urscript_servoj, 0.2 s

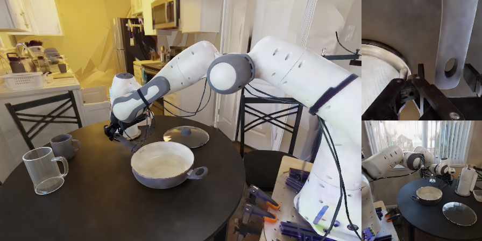R joints 6 63 2 -60 -7 145 12, 862 102 82, 37 0 -93, -1 100 0, 57. Camera 129 577 527, 52 -75 -41, -82 -57 -1
servoj([0.1035, 1.1054, 0.0364, -1.0442, -0.1295, 2.5332, 0.2072])
rq_move(90)

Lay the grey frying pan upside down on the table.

servoj([0.1004, 1.1930, 0.0456, -0.9249, -0.1266, 2.5166, 0.1856])
rq_move(88)
